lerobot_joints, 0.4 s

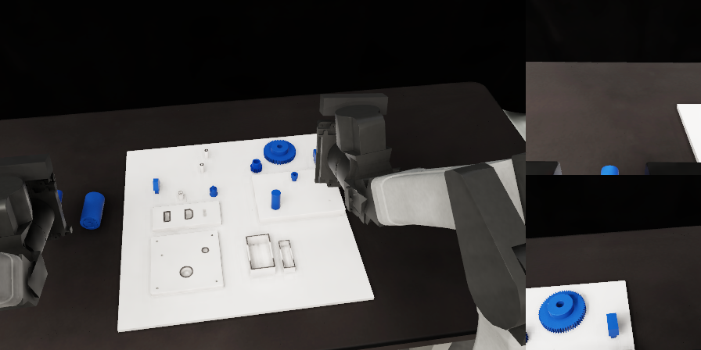R joints 7 101 55 22 10 7, 484 -209 90, 91 -5 -41, -7 -100 -4, 29. L joints 0 107 45 46 2 0, 485 251 61, 96 -2 -28, -2 -100 0, 11. Camera -121 10 706, 69 -12 -71, -16 -99 0
{"right_j1.pos": 7.5, "right_j2.pos": 101.1, "right_j3.pos": 54.5, "right_j4.pos": 22.0, "right_j5.pos": 9.7, "right_j6.pos": 7.2, "right_grip.pos": 40, "left_j1.pos": 0.5, "left_j2.pos": 106.7, "left_j3.pos": 44.5, "left_j4.pos": 45.8, "left_j5.pos": 1.5, "left_j6.pos": 0.5, "left_grip.pos": 15}

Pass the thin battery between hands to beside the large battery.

{"right_j1.pos": 5.4, "right_j2.pos": 108.5, "right_j3.pos": 48.8, "right_j4.pos": 42.6, "right_j5.pos": 4.0, "right_j6.pos": 1.3, "right_grip.pos": 40, "left_j1.pos": 1.2, "left_j2.pos": 112.8, "left_j3.pos": 44.0, "left_j4.pos": 53.6, "left_j5.pos": 0.0, "left_j6.pos": -0.1, "left_grip.pos": 0}
